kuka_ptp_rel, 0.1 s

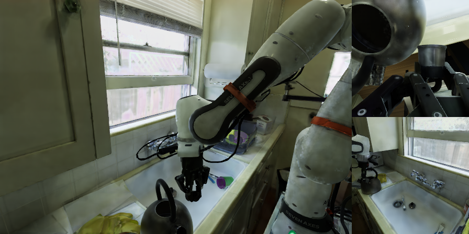R joints 7 -17 25 -157 19 133 -149, 287 200 177, -18 4 -98, -26 -97 1, 35. Camera 13 621 609, 64 -72 -28, -74 -67 3

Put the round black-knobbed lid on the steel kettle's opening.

PTP_REL {A1 2.32, A2 0.07, A3 1.44, A4 0.75, A5 1.45, A6 -0.95, A7 1.56}
GRIP(0.2)
